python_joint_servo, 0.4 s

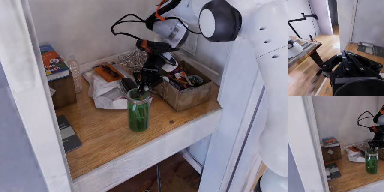R joints -13 46 -4 -83 45 72 42, 542 52 191, -47 81 -35, 88 46 -11, 6. Camera -81 509 756, 64 -48 -60, -60 -80 0
arm.servo_j([-0.220, 0.798, -0.069, -1.453, 0.779, 1.254, 0.725])
arm.gripper.move(0.006)

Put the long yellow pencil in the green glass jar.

arm.servo_j([-0.228, 0.809, -0.059, -1.449, 0.787, 1.280, 0.692])
arm.gripper.move(0.000)
